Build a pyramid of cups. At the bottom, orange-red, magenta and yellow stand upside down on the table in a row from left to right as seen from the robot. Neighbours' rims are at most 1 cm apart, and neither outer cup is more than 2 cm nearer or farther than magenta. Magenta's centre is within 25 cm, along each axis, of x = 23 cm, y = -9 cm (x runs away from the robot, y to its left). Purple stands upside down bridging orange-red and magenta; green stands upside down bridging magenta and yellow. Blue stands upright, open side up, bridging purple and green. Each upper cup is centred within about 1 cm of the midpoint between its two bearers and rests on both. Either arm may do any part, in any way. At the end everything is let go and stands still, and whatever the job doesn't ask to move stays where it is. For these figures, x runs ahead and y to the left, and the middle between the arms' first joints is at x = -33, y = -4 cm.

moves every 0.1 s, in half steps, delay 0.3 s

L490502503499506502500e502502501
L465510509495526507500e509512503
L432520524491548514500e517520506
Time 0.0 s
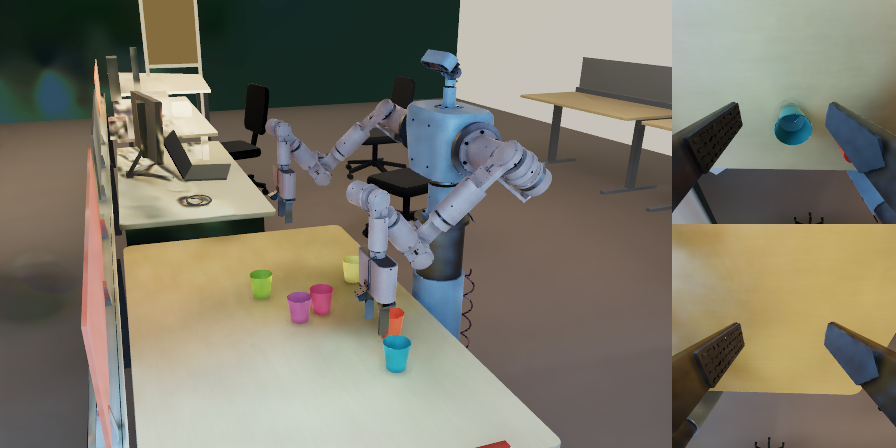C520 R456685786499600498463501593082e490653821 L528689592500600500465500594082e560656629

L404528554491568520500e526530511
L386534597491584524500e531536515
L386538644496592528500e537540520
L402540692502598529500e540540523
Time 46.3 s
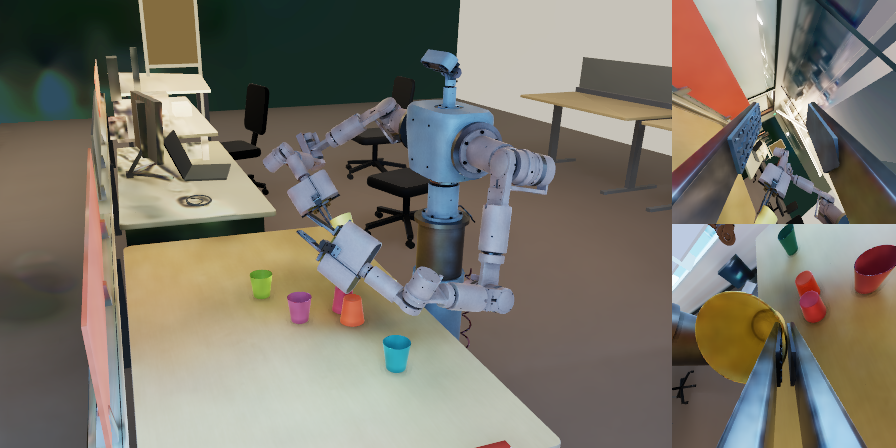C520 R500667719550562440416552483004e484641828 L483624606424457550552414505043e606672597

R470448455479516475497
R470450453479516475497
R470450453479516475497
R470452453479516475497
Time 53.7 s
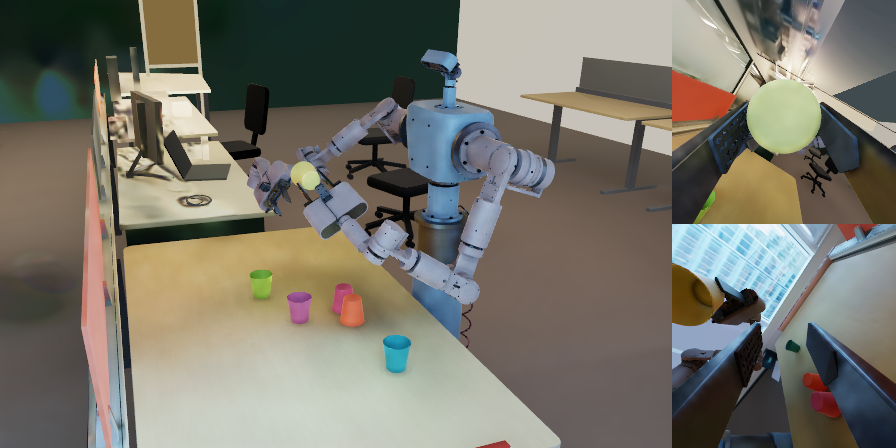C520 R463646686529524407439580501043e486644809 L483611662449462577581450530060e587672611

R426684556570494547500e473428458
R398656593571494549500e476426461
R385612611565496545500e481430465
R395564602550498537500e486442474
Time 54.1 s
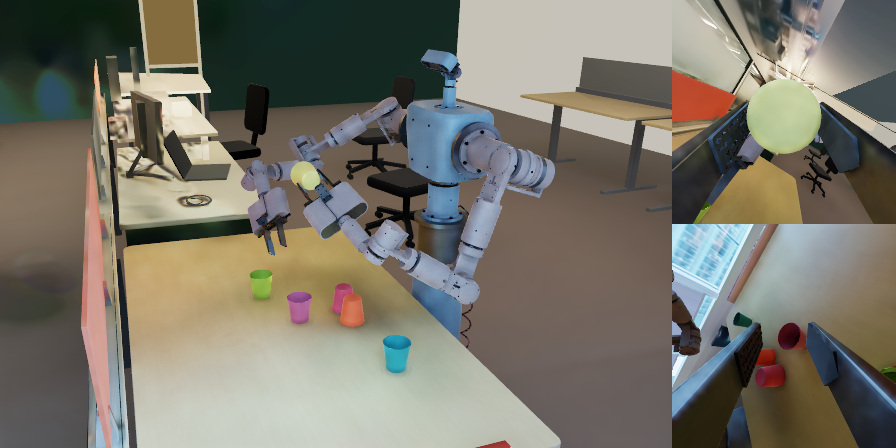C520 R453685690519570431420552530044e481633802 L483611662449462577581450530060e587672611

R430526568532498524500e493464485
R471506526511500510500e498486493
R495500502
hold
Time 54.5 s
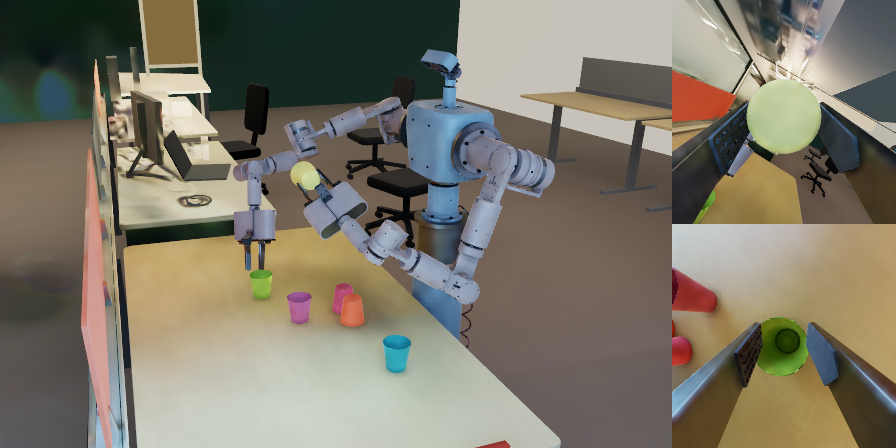C520 R433703711497593463410514542044e478622797 L483611662449462577581450530060e587672611

hold
hold
hold
L497510514496502501490e496498501
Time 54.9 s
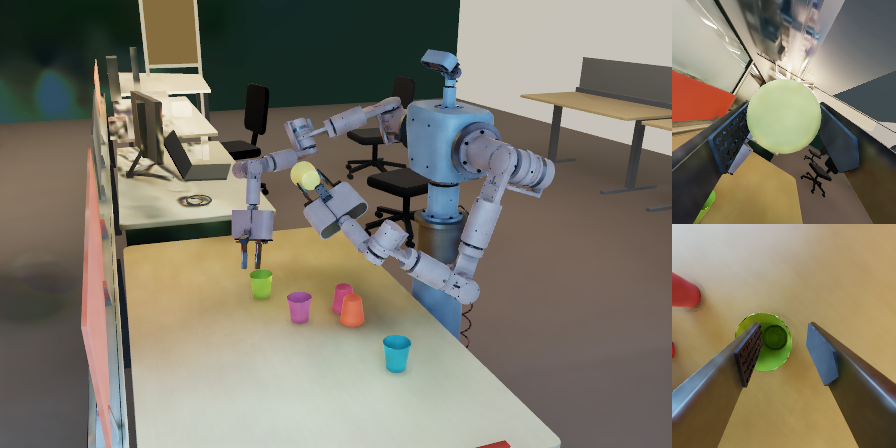C520 R432702711497593463410513542044e478620796 L483611662449462577581450530060e587672611

L492534550485508499490e483494505
L491566601473516499490e466488511
L497598644460524500490e449480518
L510628672448534502490e436472524
L529654679437540505490e426462528
L550676667426544509490e422456533
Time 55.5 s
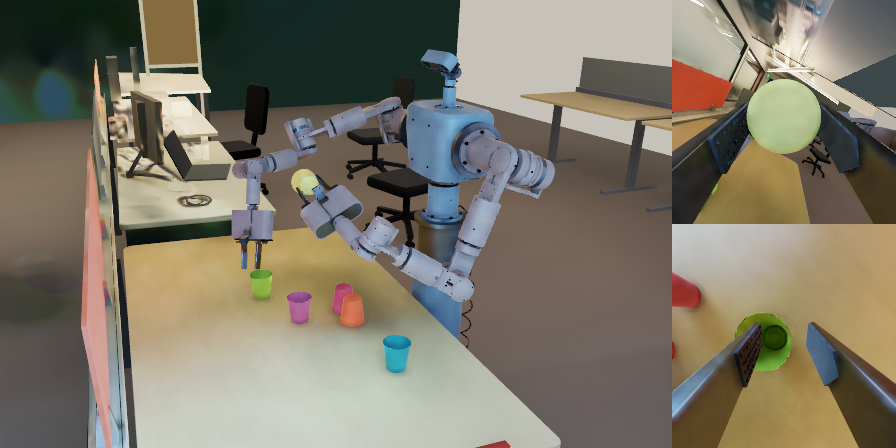C520 R432702711497593463410513542044e478620796 L482624682458479588584456530060e580669613

L563692636421548514490e422450538
L567696590417550517490e424444540
L560688541418550521490e430440540
L543666494419546524490e438442541
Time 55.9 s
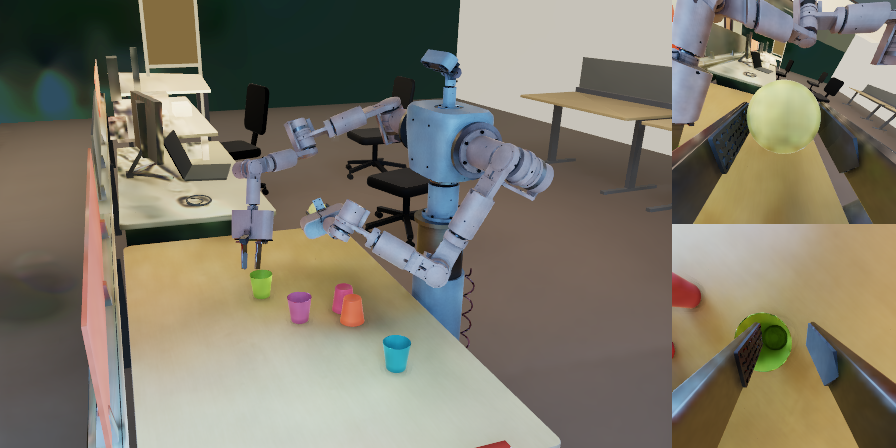C520 R432702711497593463410513542044e478620796 L491662716488528595595475519060e566661619

L521636459426540522490e448446538
L505600444437534520490e460452534
L496566447451524516490e471464526
L493532466473514509490e484478515
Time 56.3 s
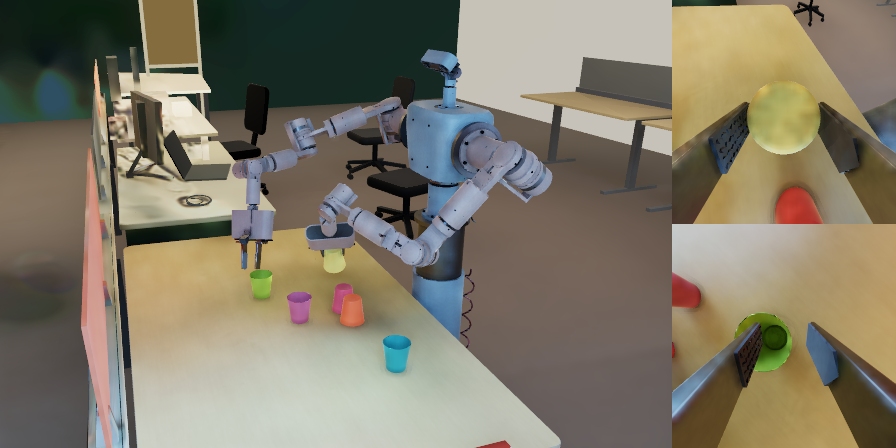C520 R432702711497593463410513542044e478620797 L501699717507577564600495494060e554650627

L497510486490506503490e494492506
hold
hold
hold
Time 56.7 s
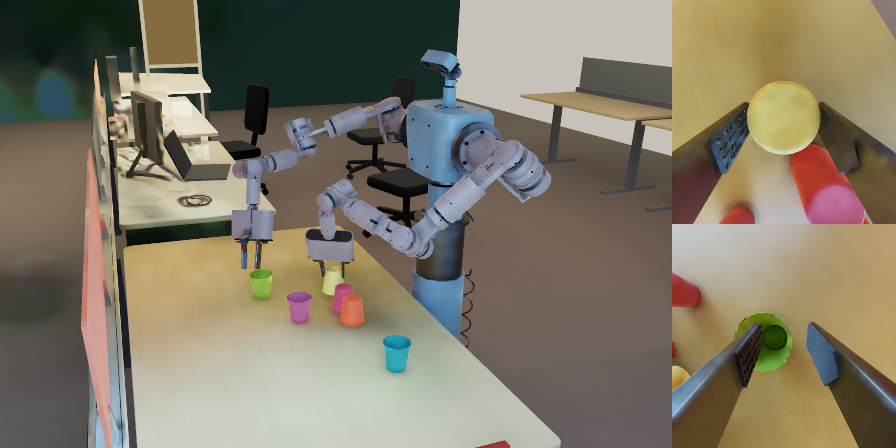C520 R432702711497593463410513542044e478621797 L500708709508590543599500483060e549645631

hold
R501506503 L503506492
R502512505 L506510483
R502516505 L505510481502500501490
R502514505 L506510483e520526492
R501510503 L504508489e516524502
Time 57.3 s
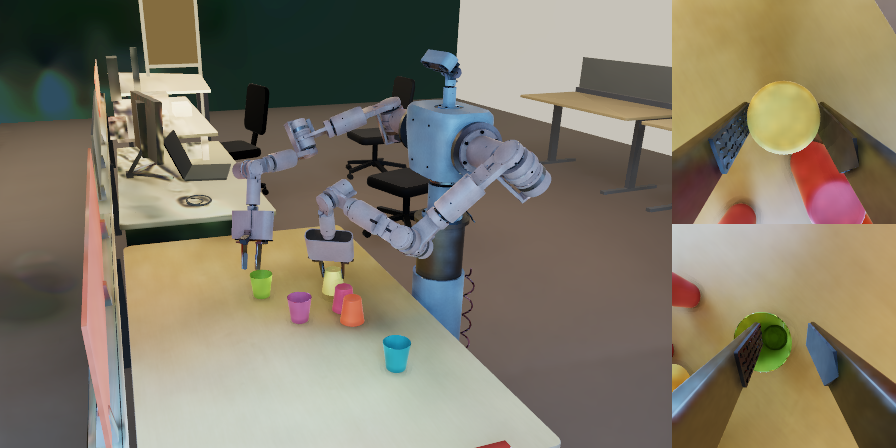C520 R432703711497593463410513541044e478621797 L501708708507590543599500483060e549645630

R499510502 L503506497
R500512500 L502504501
R500514500 L502506501
R500514500 L500506500
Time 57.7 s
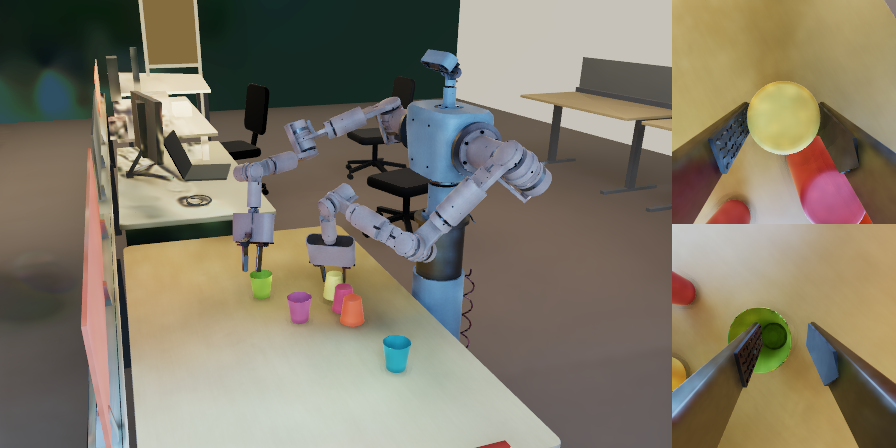C520 R432706712497593463410513542044e478623798 L502710705507590544598500483060e551648629

R500512500 L500504500
R502510501 L500504500
R503508499 L500504500e507510505
R500508500 L501504498e509512505
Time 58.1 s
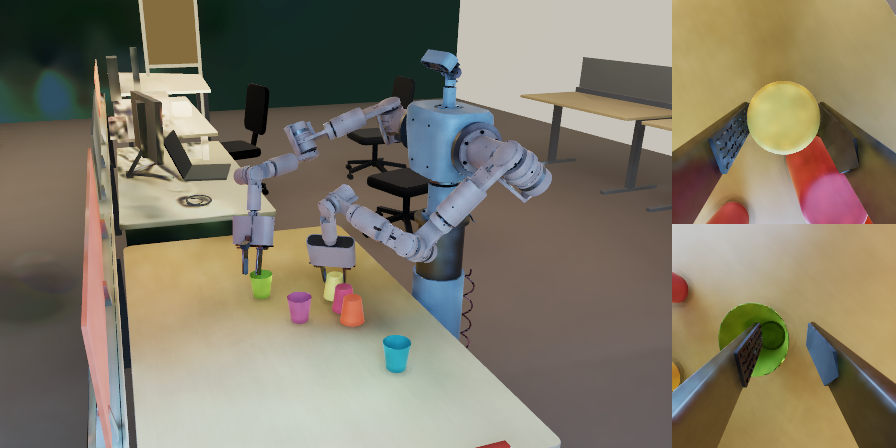C520 R432709712497593463410513542044e478624797 L502711705507590544598500483060e552649629

R500508500
R500508500 L502502501
R501506498 L500504500
R501504498
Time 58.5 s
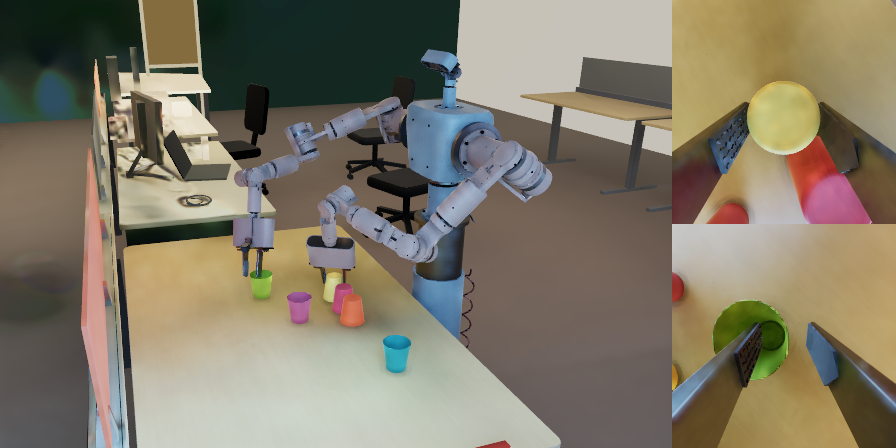C520 R433710712497593463410513542044e479624797 L502712705507590544598500483060e553650630

R500504500
R500506500 L500502500
R500506500
R501504498 L500502500
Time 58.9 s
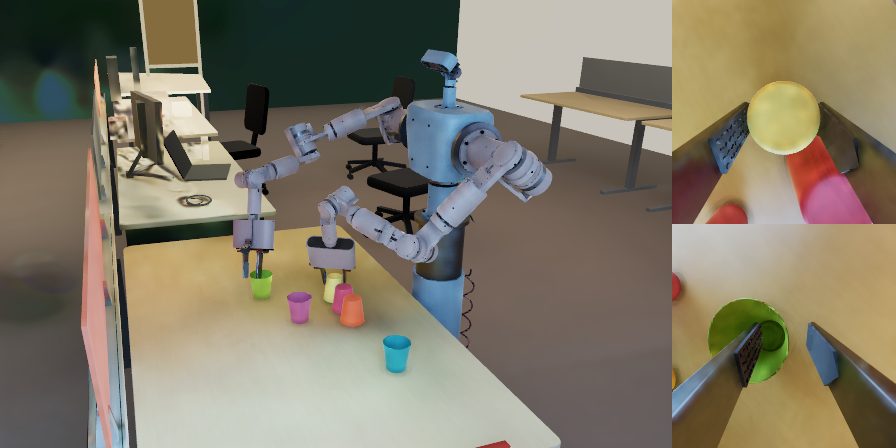C520 R433711712497593463410513542044e479625796 L502712705507590544598500482060e553650630

R501504498
R500504500 L500502500
R500504500 L500504500
R500504500
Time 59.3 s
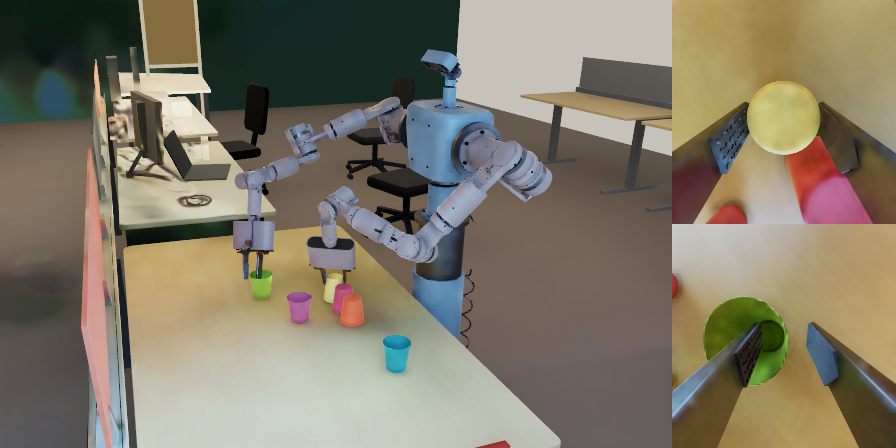C520 R433712712497593463410513542044e479625796 L502712705507590544598500482060e553650630

R500506500
R500504500 L500502500
hold
hold
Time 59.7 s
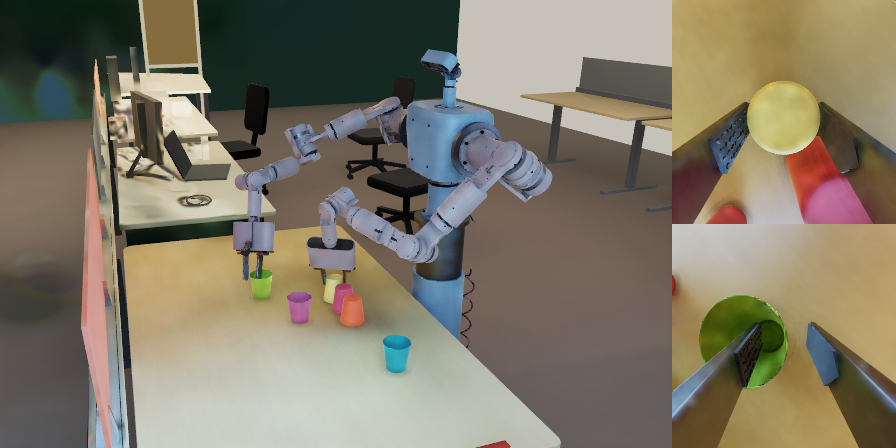C520 R432713712497593463410513542044e480626796 L502713705507590544598500483060e553650630

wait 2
R501500498500500500460 L500502500500500500514
R501500498500500500460 L500502500500500500513
R500500500500500500483
R500500500500500500495
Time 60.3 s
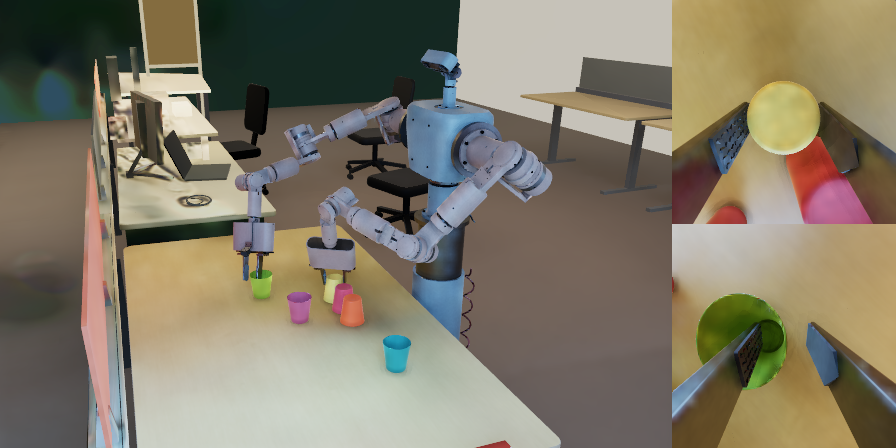C520 R433714712497593463410513542018e480626796 L502713705507590544598500483068e553650630

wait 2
R500478500 L500474500
R500458500499500497496 L499450497
R501444498488502491496 L493434495509496499500
R502438494478508485496 L491428495517490495500
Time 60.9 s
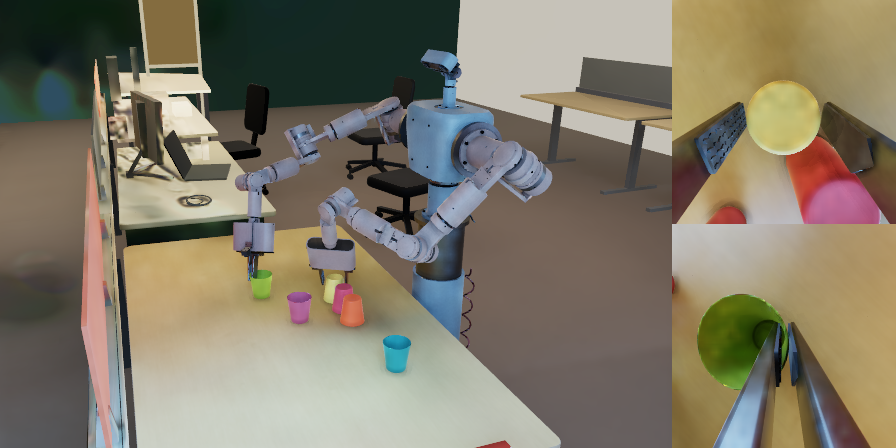C520 R433713712497593464410513542005e479625797 L502712705508590543598500483073e553650630

R501440496476508483496 L488432491522484493500
R503444497476508483496 L486436491528482493500
R506446496476508483496 L488438487529482491500e511500447
R506448496476508483496 L486438486529480489500e512496445
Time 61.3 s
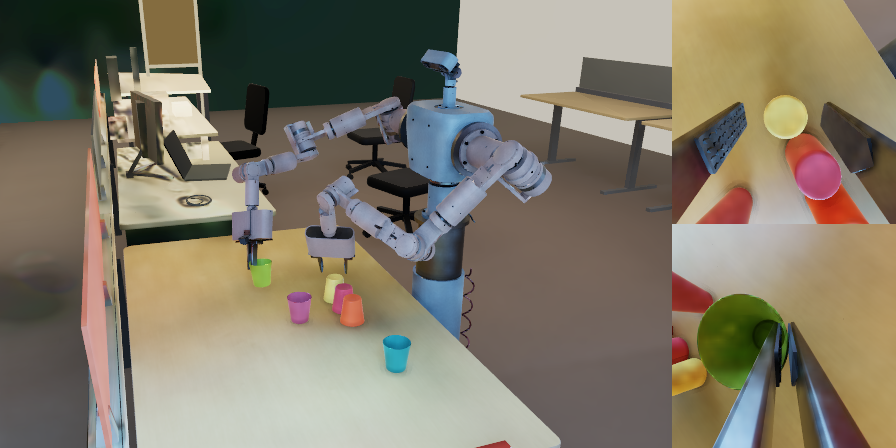C520 R433700711504588452413527542005e477624802 L500697704507584554599499489073e552648625

R506448494476508483496 L481438482529480489500
R509448493478508484496 L481442482529482491500
R510448491478508484496 L481442482529482491500
R510448491476508485496 L479442482529480489500
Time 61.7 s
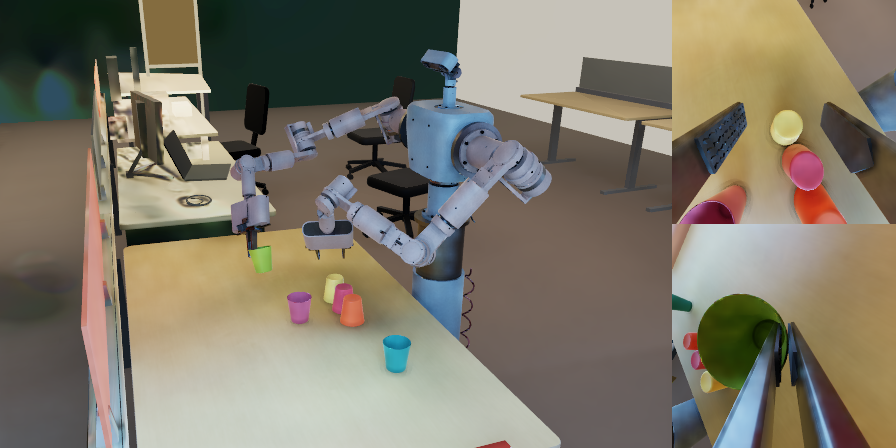C520 R435688709511577437420545541005e477626809 L497684702504570571600492502073e555649617

R512450490476508485496 L477442481531480490500
R512450490476508483496 L478442479531480492500e522512474
R513450488476506483496 L476444478529480489500e522510476
R516450487478506484496 L475446476529482489500
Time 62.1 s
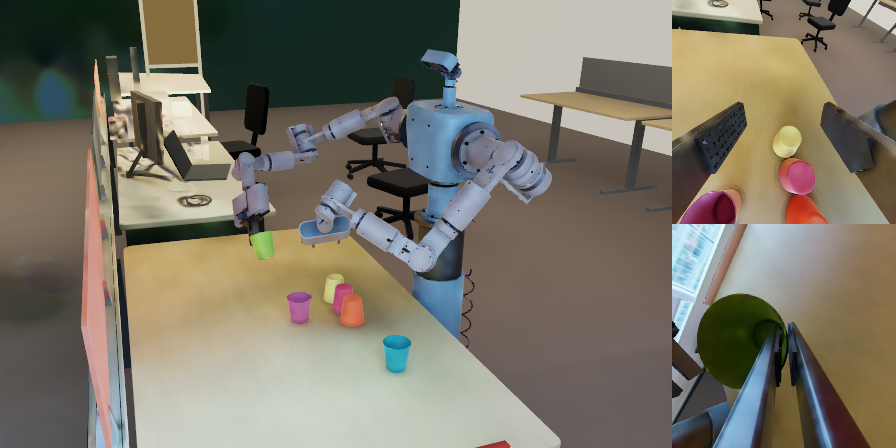C520 R438677706515563424429561536005e478630814 L493671698497552585598484514073e559652612

R516450487478508484496 L472444477529482491500
R516452487476508485496 L472446477529480491500
R516454485476508483496 L473446475529480489500
R517454483476508483496 L473448475531482490500
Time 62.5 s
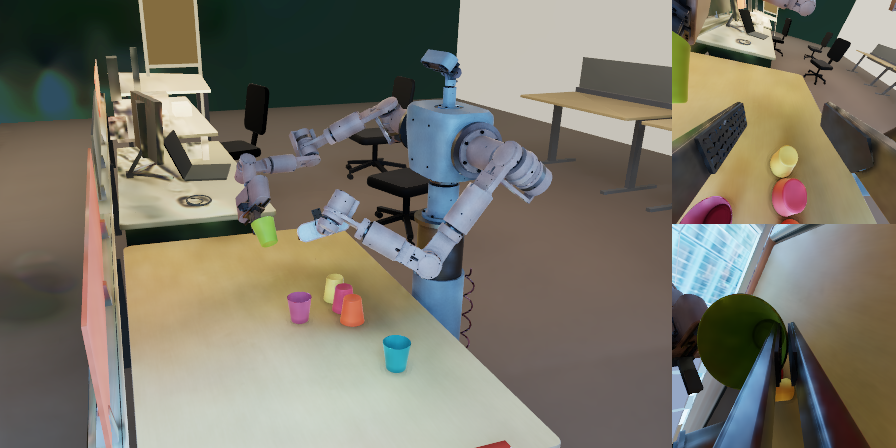C520 R441665703518547413439574528005e480635818 L487659694487533594594473522073e563655609

R519452483476506485496 L471448475531482492500
R519454483476506483496 L471448475529480489500
R519454483478508484496 L471448475529480489500
R521454482478508484496 L471450475531482492500
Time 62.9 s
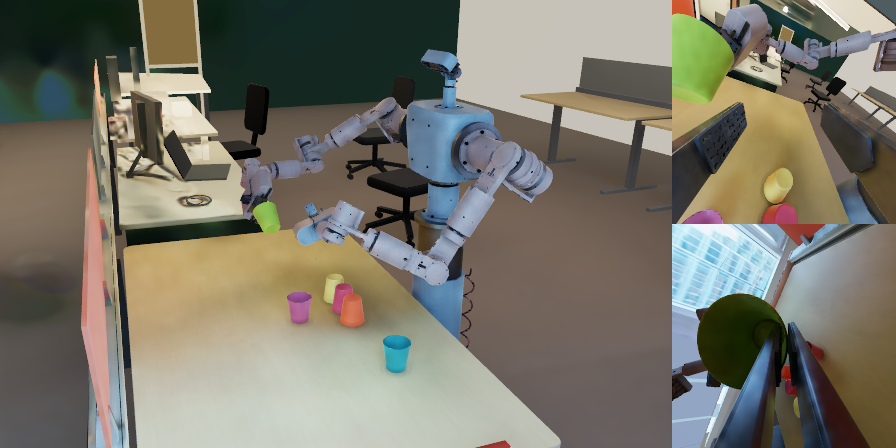C520 R444655699517528406450585516005e484642821 L481648688475513596588461528073e568660610

R522454480476506483496 L470450472531482492500
R520454480476506483496 L470450472529482489500
R522456480476508483496 L468450471529482491500
R522456480476508485496 L468452471529480491500
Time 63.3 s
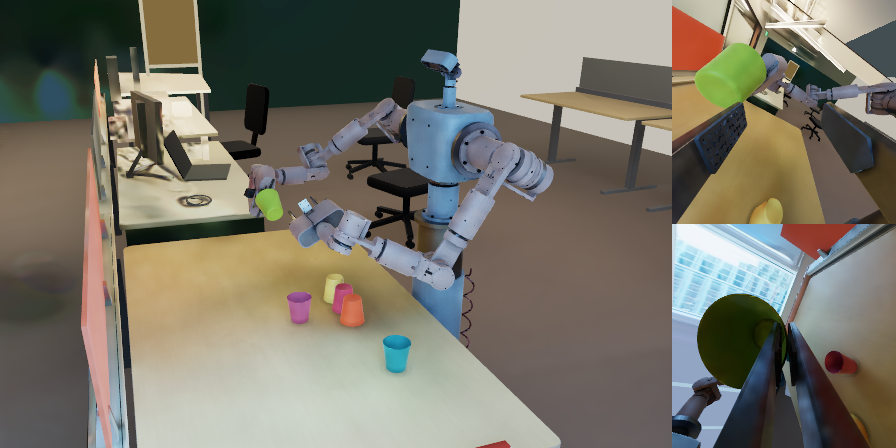C520 R448644696514510401462592504005e489650821 L475636683462494592580448530073e572664614

R525456479476506483496 L468452471531480490500e519518518
R525454477476506483496 L468452471531482492500e519516513
R519464482481506487496 L476464478524486494500
R516474485485504488496 L482472485517488495500
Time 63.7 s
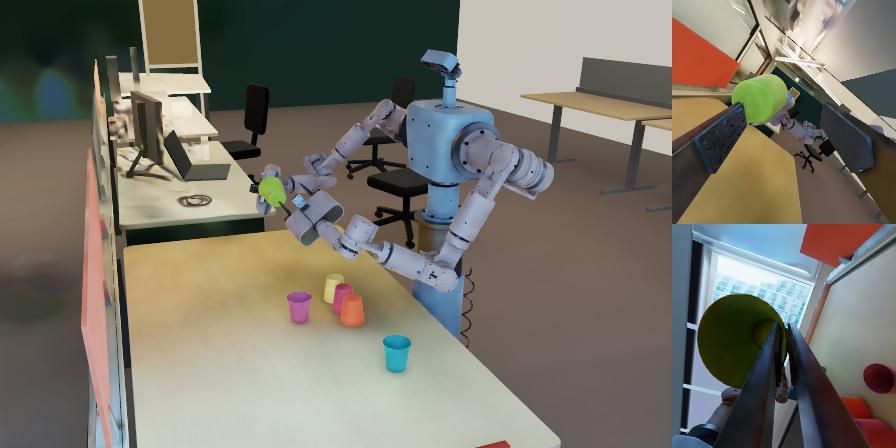C520 R452634691509491401473596489005e496657819 L467625676448477582571436528073e575668619

R509486493491502495496 L490486492510494497500
R505498498 L499496497e503500492
Le502500490
hold
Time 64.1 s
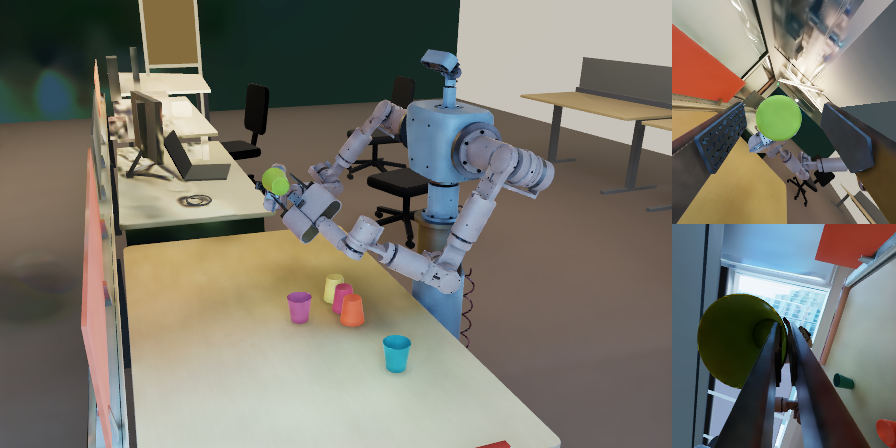C520 R456628688505479402480596479005e501663815 L464619673441469574567430524073e577670621

hold
hold
R504482489 L495488513498500499509
R507464475 L491478524498500499509
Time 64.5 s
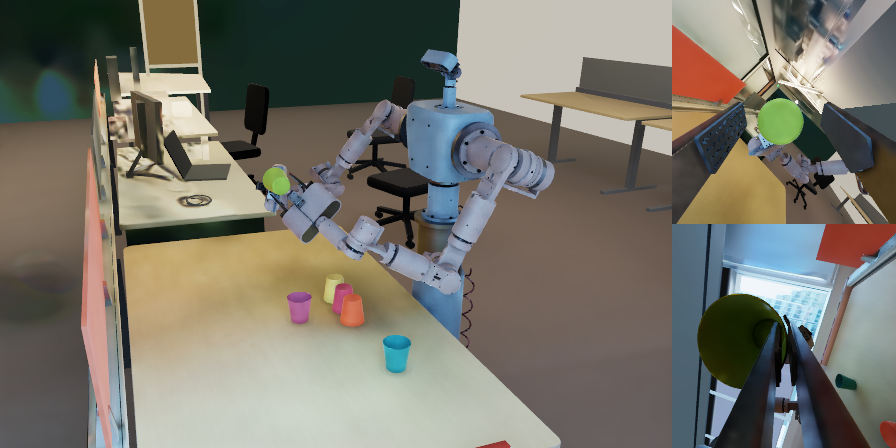C520 R456628688504479402480596479005e502663814 L463619672440469574567430524073e577670621

R510466474 L492476527
R511474476 L491480524e490492488
R505488485 L495488513e495494483
R502496494 L499498504
hold
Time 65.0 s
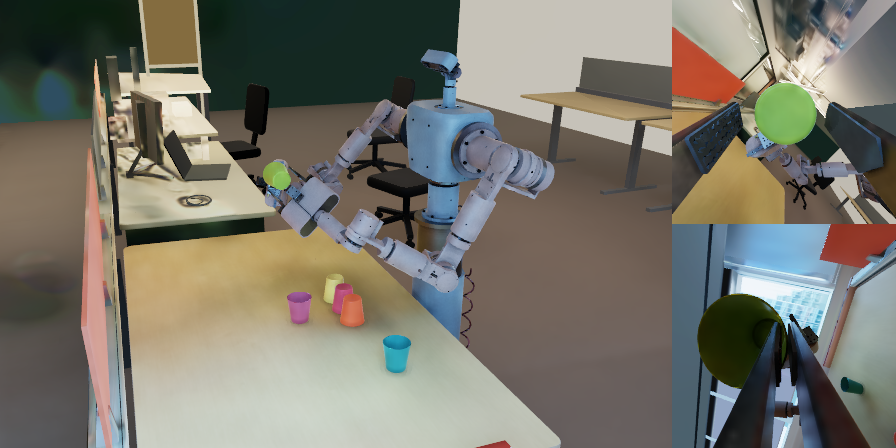C520 R457622684504479402480596478005e500662813 L462615677440469574566429525081e576669621

hold
hold
L500500500500500500464
L500500500500500500464
L500498500500500500485
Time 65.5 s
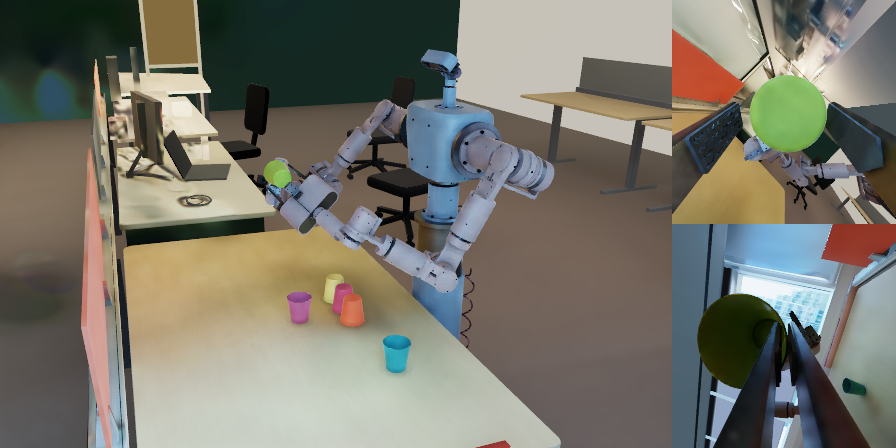C520 R457621683504479402480596478005e500661812 L461615678440469574566430525081e575668620

L500500500500500500485
L500500500500500500485
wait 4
R499500502500500500540 L501500498
R499498504500500500540 L501498496
R495490513500500500518 L505490487
R491484524 L508484477
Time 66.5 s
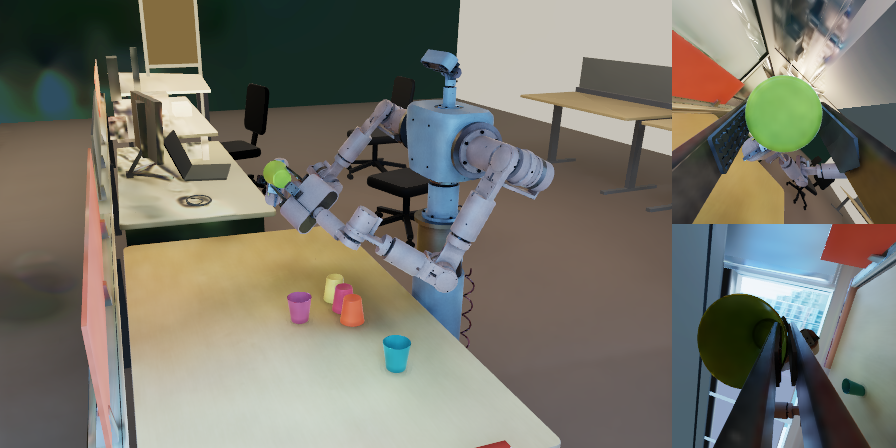C520 R457621683504479402480596479026e500661812 L462614678440469574567430525061e575668619

R489480530 L511480470e506492460
R486478533 L512478468e507492458
R491488520 L508488479
R495498507 L502496494
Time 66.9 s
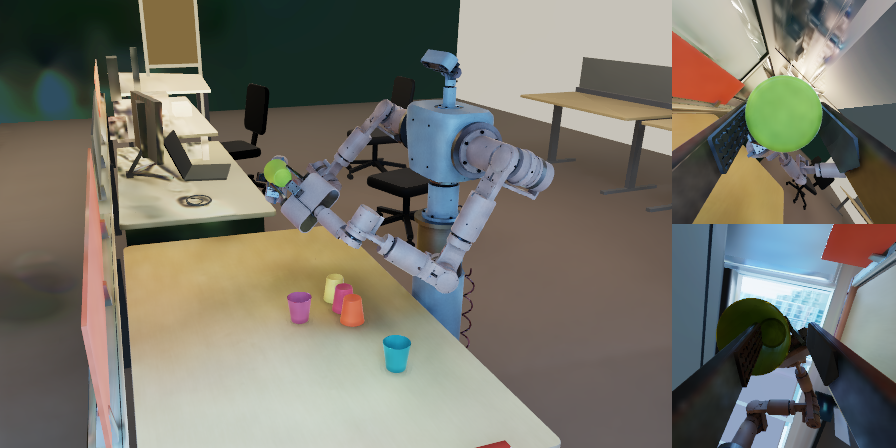C520 R456619687504479402481596479044e499660814 L463612674440469574566429524061e576668616

hold
hold
R482500538e498500523
R458500610e502500560
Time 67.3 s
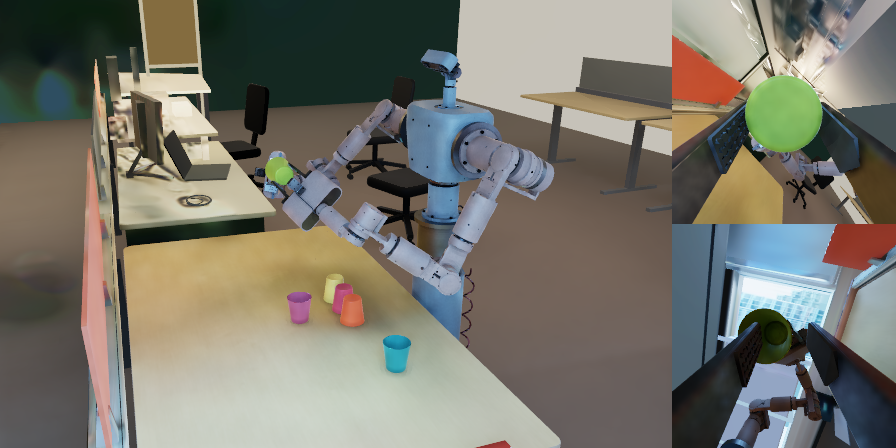C520 R455617689504479402480596478044e498659819 L464610672440470574567430525061e576667613

R454500626e503500569
R474504567e503500537
R494504517
hold
hold
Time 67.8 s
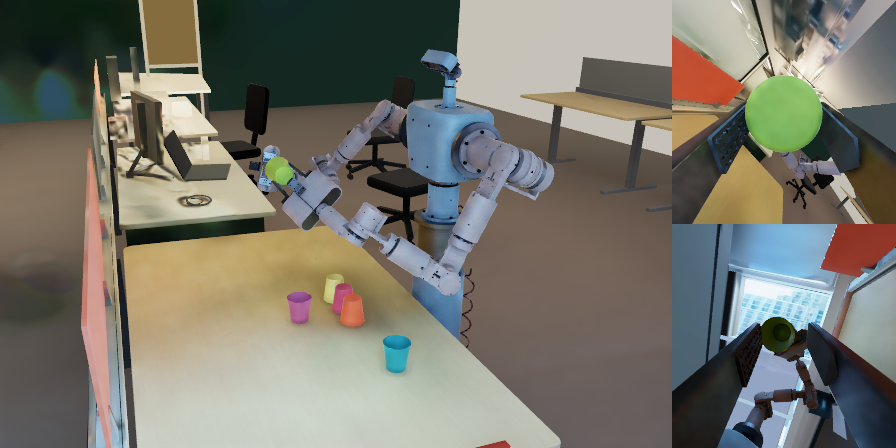C520 R448616708504478402480595478044e498659826 L464610672440470574567430525061e576667613

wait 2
L505508521493504502490e496498501
L521532576474516508490e479486499
L547566639450532516490e460472498
L578606673428544523490e443458498
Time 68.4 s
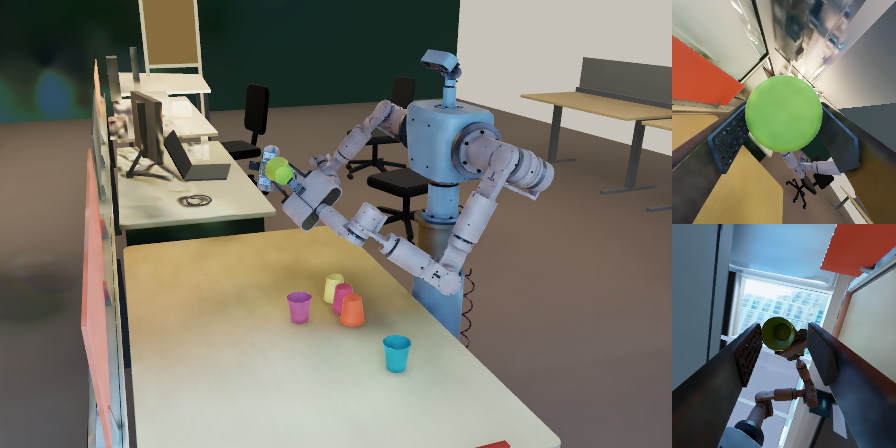C520 R448617708504479402480596478044e498659827 L464610673441470575567430525061e574665612

L602648669411554527490e434444499
L617684628401562532490e427434501
L618704566396568534490e428428504
L603700497398566533490e433424508
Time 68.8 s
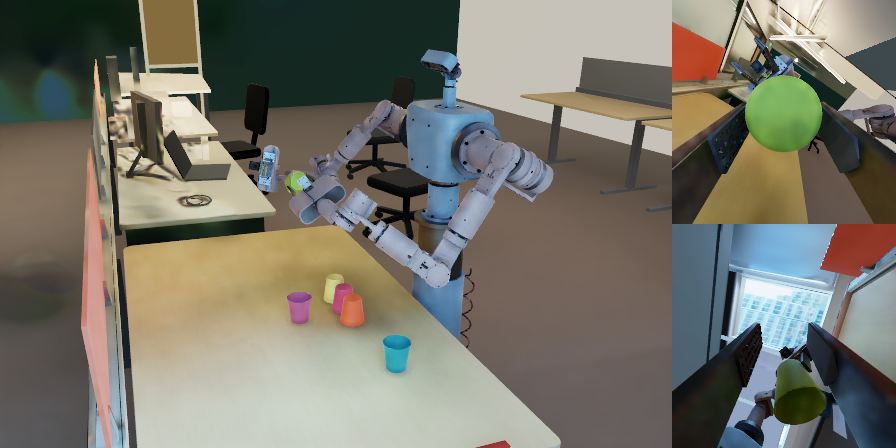C520 R448617708504479402480596478044e498659827 L480633706470508595585458531061e565658612

L577674441405560527490e443430509
L548634409418550521490e454436511
L525586409436538517490e467450509
L510546438462522510490e481470506
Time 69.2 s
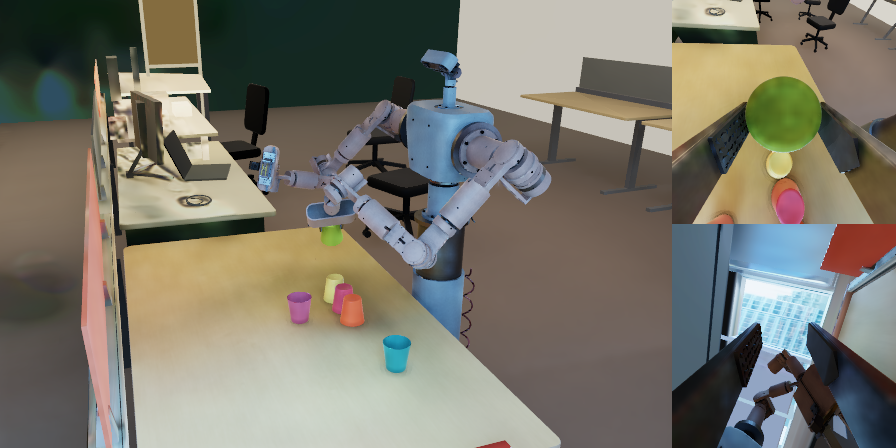C520 R448617708504479402480596478044e498659827 L502675709503572570600495501061e553645613

L503514475486508503490e492488504
L498502495
hold
hold
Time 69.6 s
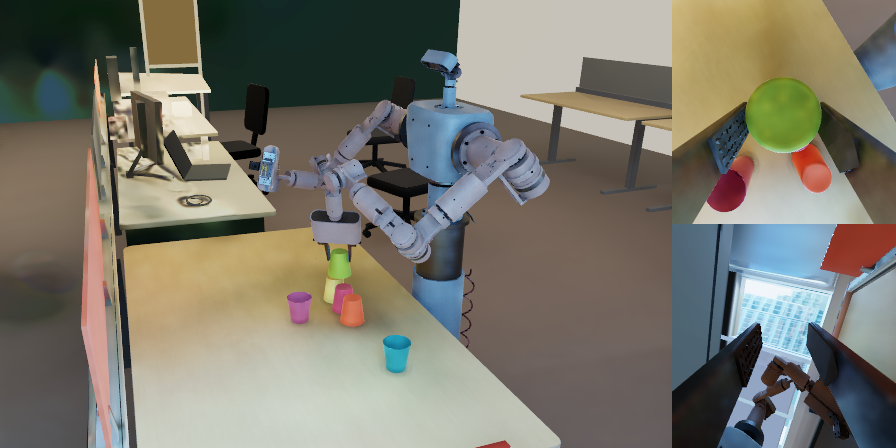C520 R448617708504479402480596478044e498659827 L505687696507590544599500484061e547637614

hold
L500504500
L500508500503500499490
L499508502
L499508502e510526521
L499506502503500499490e511528521
L502506505
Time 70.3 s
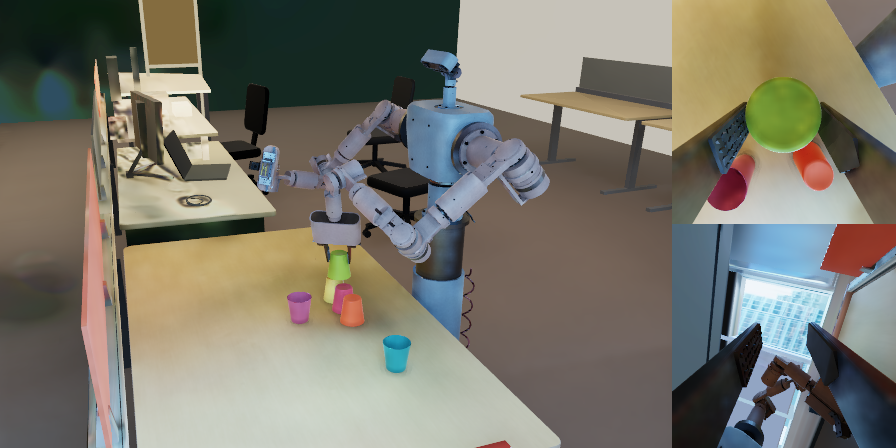C520 R448617708504479402480596478044e498659827 L505689695507590544599500483061e548638615

L502506501
L500506500
L500506500
L500506500e505512510
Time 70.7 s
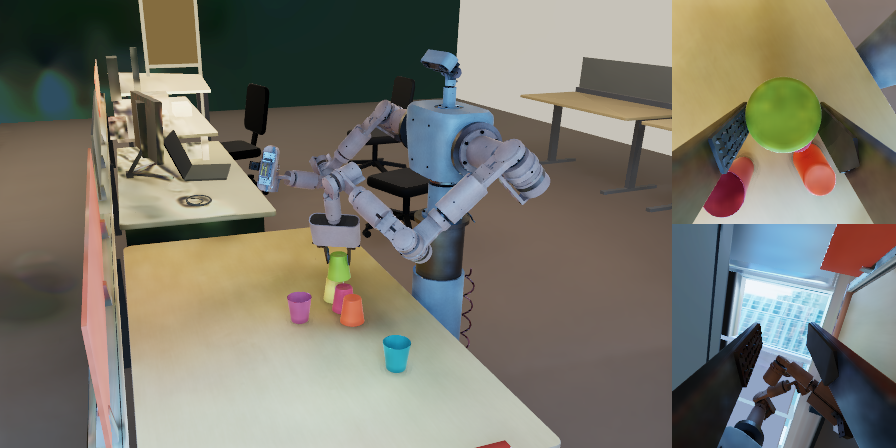C520 R448617708504479402480596478044e498659827 L505690696508589545599500483061e549641617

L500506500e506514513
L501504503
L502504501
L500506500
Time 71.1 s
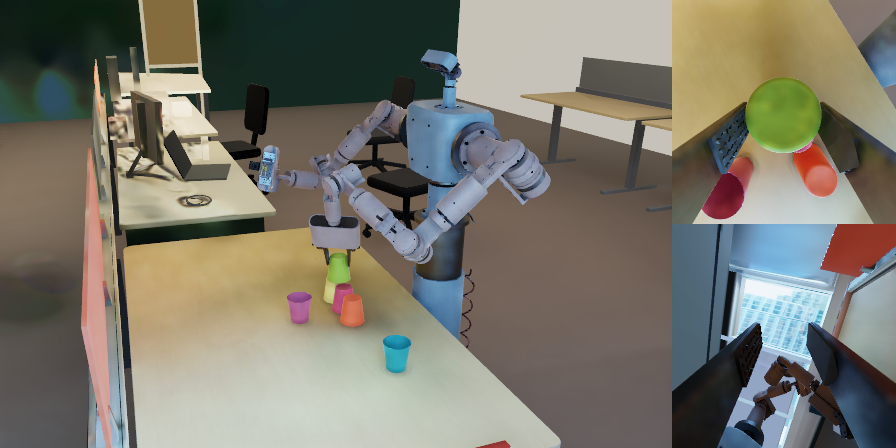C520 R448617708504479402480596478044e498659827 L505691696508589545599500483061e550642618

L500506500
L500504500
L500504500
L500504500
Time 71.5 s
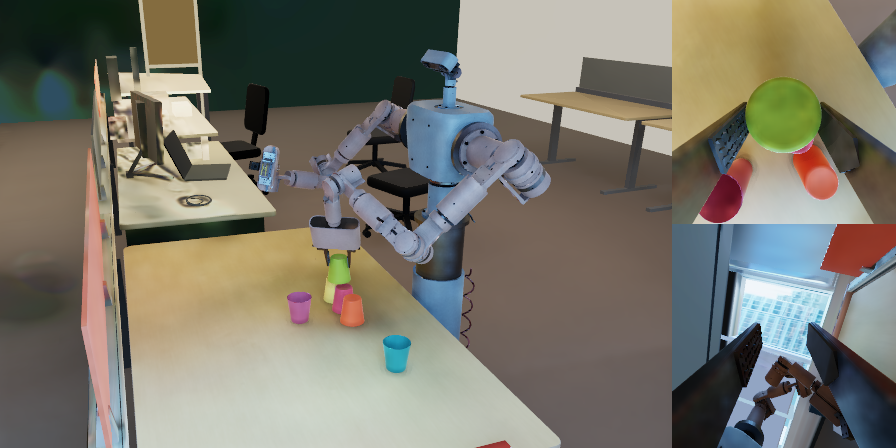C520 R448617708504479402480596478044e498659827 L505692696508589545599500483061e550643619

hold
hold
hold
hold
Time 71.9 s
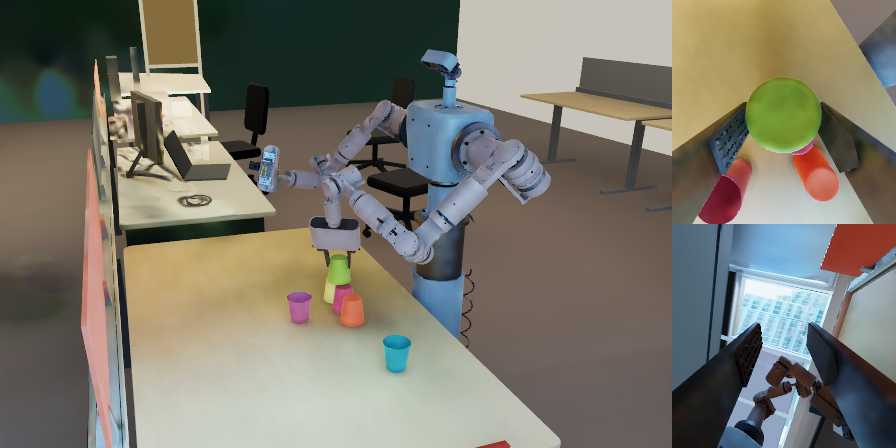C520 R448617708504479402480596478044e498659827 L505692696508589545599500483061e550644619

L500500500500500500514
L500500500500500500512
hold
hold
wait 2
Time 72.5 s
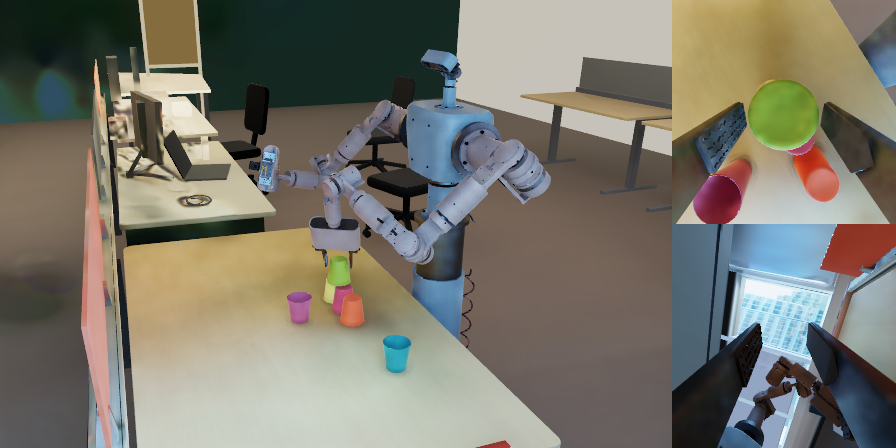C520 R448617708504479402480596478044e498659827 L505692696508589545599500483072e550643619

L498480499
L498458499
L490434492
L484418486
L470418476
L462424469
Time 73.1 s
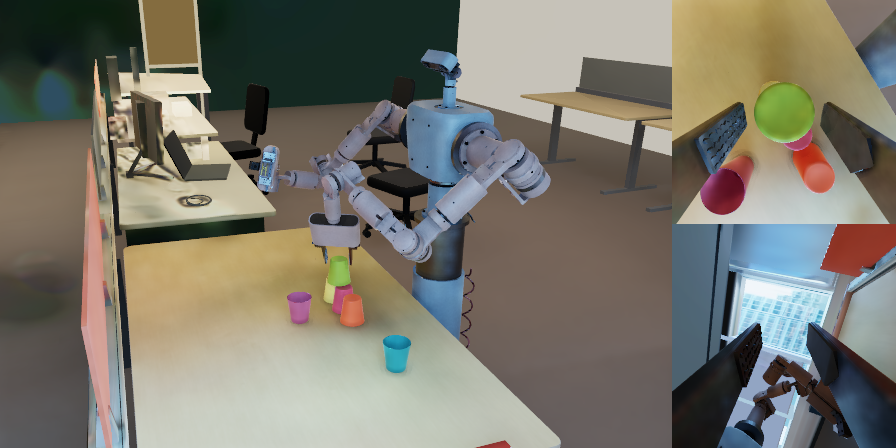C520 R448617708504479402480596478044e498659827 L504685695508589545599499483072e548639618

L464444470
L467462473e485448484
L482480485e490466486
L494492494
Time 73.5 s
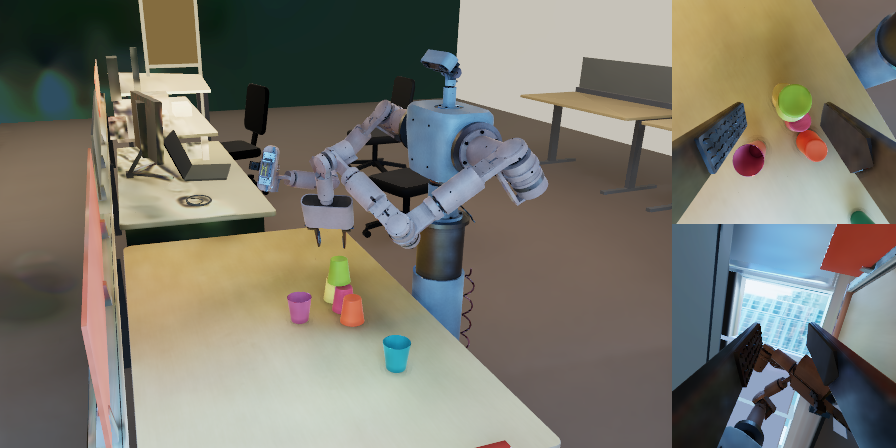C520 R448617708504479402480596478044e498659827 L498670689507589545599500483072e543629617

hold
hold
hold
L477542481498498506500e510520491
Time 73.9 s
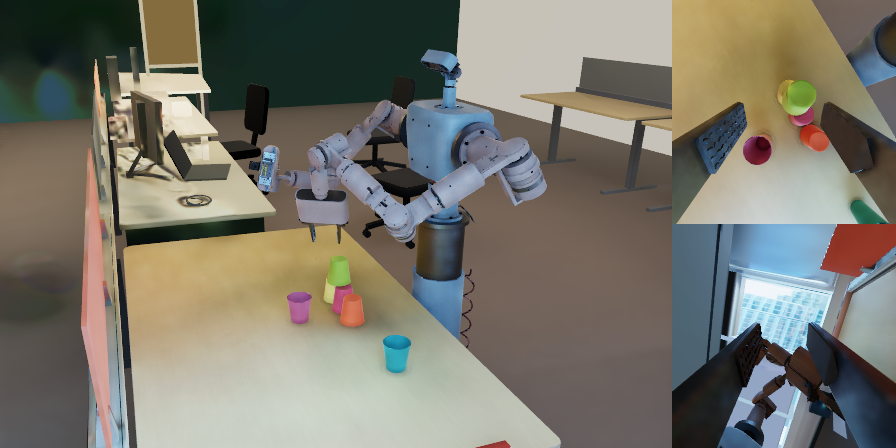C520 R448617708504479402480596478044e498659827 L495667687508589545599500483072e543626614

L435634432491496518500e532560471
L425704383485496524500e551588459
L455676390483498517500e548574467
L489584447492498505500e523534485
L499518491
hold
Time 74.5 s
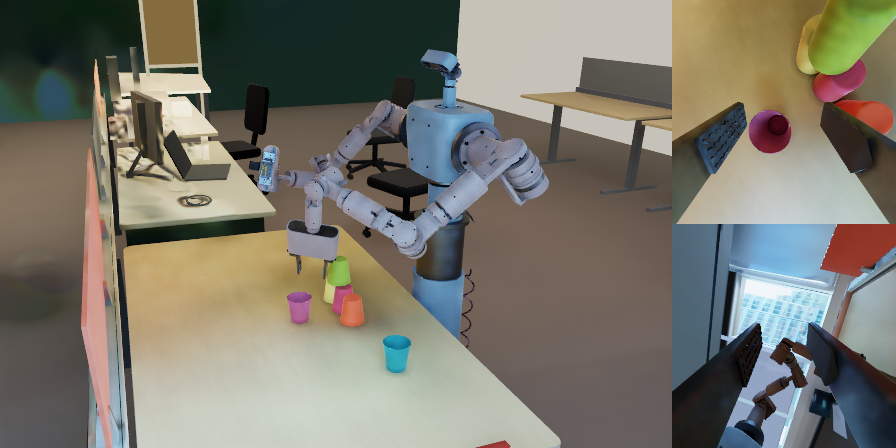C520 R448617708504479402480596478044e498659827 L483700668494593537598513484072e548635610

hold
hold
L500508500500500500472
L499516502500500500472
